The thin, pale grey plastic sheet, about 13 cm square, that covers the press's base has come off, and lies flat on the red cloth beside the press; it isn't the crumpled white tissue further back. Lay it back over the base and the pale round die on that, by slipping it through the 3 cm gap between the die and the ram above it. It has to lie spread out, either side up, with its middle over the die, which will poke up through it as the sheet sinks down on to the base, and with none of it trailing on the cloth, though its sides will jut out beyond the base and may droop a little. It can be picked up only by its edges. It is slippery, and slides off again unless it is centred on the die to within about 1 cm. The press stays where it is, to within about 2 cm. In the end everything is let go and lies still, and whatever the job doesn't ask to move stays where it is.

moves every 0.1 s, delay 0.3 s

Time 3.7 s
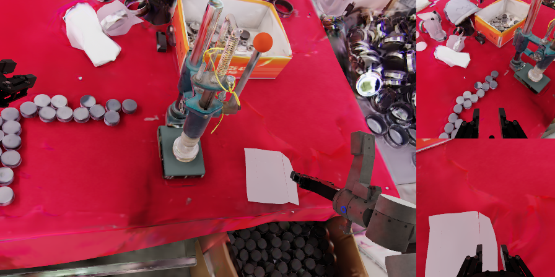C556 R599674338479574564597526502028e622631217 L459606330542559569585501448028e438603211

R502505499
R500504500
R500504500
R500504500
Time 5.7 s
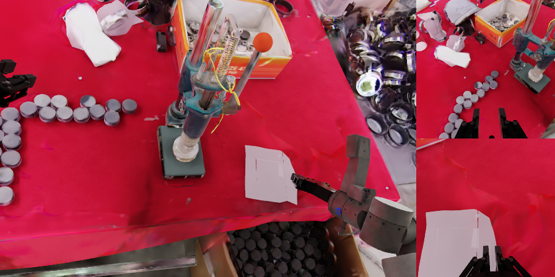C556 R599677339478573565596526503009e626630217 L459606329541559569585501448028e436599209

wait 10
L500502500e500500500
L501505502e501501500
L503511504500498499500e502504499
L506516506e504506499
L510521507500498498500e506508499
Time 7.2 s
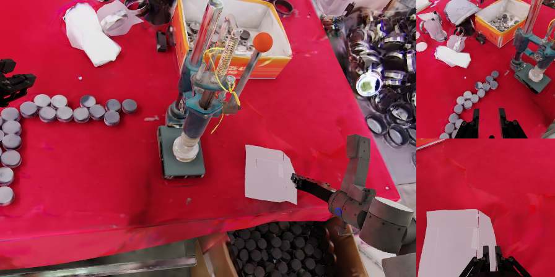C556 R599677339478573565596526503009e626630217 L459606330541559570585502448028e436599209

L512524509500497498500e507510499
L516529509500496497500e508511499
L520530510500496496500e510512498
L524533509500495495500e511513499
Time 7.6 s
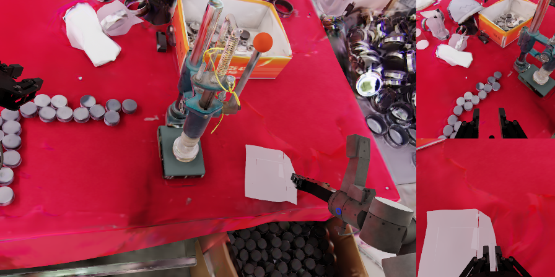C556 R599677339478573565596526503009e626630217 L460612333539558572588501452028e438601209

L527534509500495495500e512514499
L531536507499495495500e513515499
L535535505499494494500e514515500
L540534503499494493500e515515500
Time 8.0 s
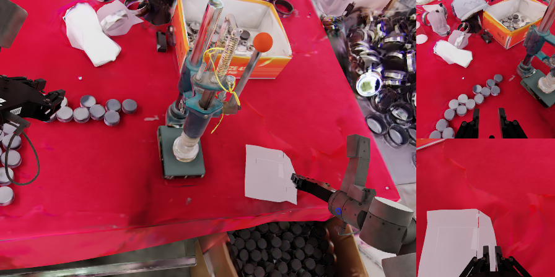C556 R599677339478573565596526503009e626630217 L467624337535556575591498459028e441606208

L543534500498493493500e516516501
L545533498497493493500e516516502
L549531494496494492500e517515502
L550529491495494492500e517515502
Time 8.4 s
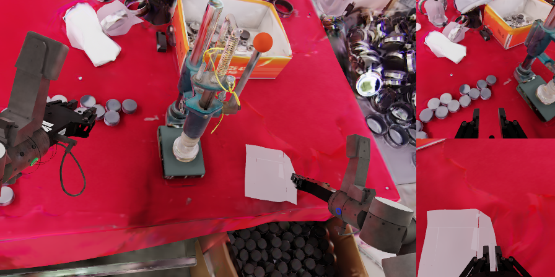C556 R599677339478573565596526503009e626630217 L479638340531554578595491469028e447612208

L551527488495493493500e518514503
L552524484494494494500e517513503
L553522480493495494500e517512503
L550519479493495494500e517512503
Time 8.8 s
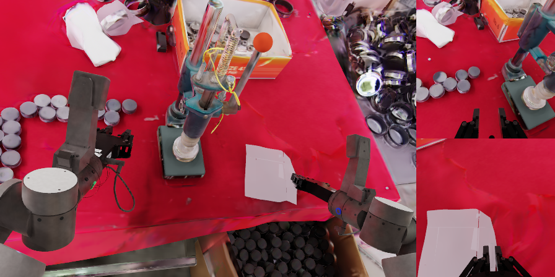C556 R599677339478573565596526503009e626630217 L495651338526556579596481482028e453617209

L548517477493496494500e517511503
L546514475493497495500e516509503
L543511474493497496500e514508503
L539508475493498497500e513508504
